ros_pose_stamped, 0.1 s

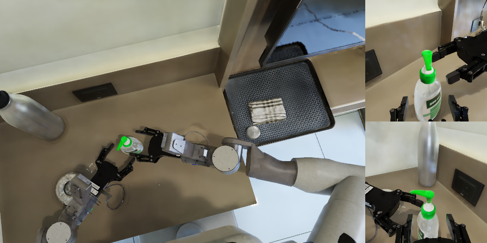R 349 78 209, 43 87 -25, 90 -44 0, 58. L 337 135 168, 66 -72 -20, -74 -68 0, 70. Camera 169 -10 1022, 25 -6 -97, -24 -97 0
right_pose: {position: {x: 0.3486, y: 0.0781, z: 0.2091}, orientation: {x: -0.671, y: -0.416, z: -0.522, w: 0.324}}
right_gripper: {position: 0.0578}
left_pose: {position: {x: 0.3368, y: 0.1353, z: 0.1681}, orientation: {x: 0.710, y: -0.313, z: 0.578, w: 0.251}}
left_gripper: {position: 0.0697}

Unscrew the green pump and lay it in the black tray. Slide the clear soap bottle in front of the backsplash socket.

right_pose: {position: {x: 0.3528, y: 0.0897, z: 0.2050}, orientation: {x: -0.672, y: -0.415, z: -0.521, w: 0.325}}
right_gripper: {position: 0.0590}
left_pose: {position: {x: 0.3474, y: 0.1230, z: 0.1628}, orientation: {x: 0.712, y: -0.313, z: 0.576, w: 0.253}}
left_gripper: {position: 0.0698}
